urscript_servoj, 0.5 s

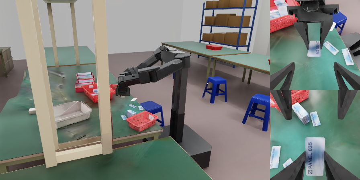R joints -52 17 58 -73 -55 31 52, 506 44 130, 17 68 -71, 96 -26 -3, 34. L joints 81 -23 -96 43 20 -77 33, 524 108 171, -22 -76 -62, -96 28 0, 75. Camera 982 1690 807, -32 -88 -34, -94 34 0
servoj([-0.9138, 0.2999, 1.0146, -1.2656, -0.9553, 0.5375, 0.9004]) # right
rq_move(167) # right
servoj([1.4132, -0.4029, -1.6715, 0.7533, 0.3543, -1.3465, 0.5790]) # left
rq_move(63) # left

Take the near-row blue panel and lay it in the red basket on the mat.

servoj([-0.9295, 0.2930, 1.0186, -1.2698, -0.9487, 0.5353, 0.9068]) # right
rq_move(194) # right
servoj([1.4147, -0.3969, -1.6770, 0.7569, 0.3588, -1.3437, 0.5652]) # left
rq_move(60) # left
